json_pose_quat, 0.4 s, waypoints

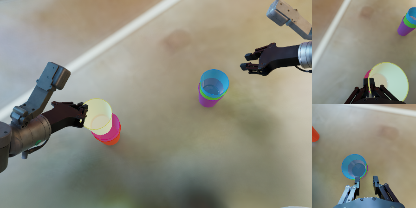R 476 -252 213, 39 59 -70, 75 -65 -12, 26. L 441 168 204, 48 -53 -70, -66 -75 11, 4. Camera 137 53 905, 37 -8 -93, -20 -98 0
{"right": {"position": [0.476, -0.252, 0.213], "rotation": [0.209, -0.848, -0.365, -0.323], "gripper": 0.026}, "left": {"position": [0.441, 0.168, 0.204], "rotation": [0.184, 0.871, -0.305, 0.338], "gripper": 0.004}}

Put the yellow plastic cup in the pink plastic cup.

{"right": {"position": [0.477, -0.252, 0.214], "rotation": [0.210, -0.848, -0.364, -0.322], "gripper": 0.028}, "left": {"position": [0.447, 0.160, 0.200], "rotation": [0.179, 0.874, -0.297, 0.340], "gripper": 0.000}}
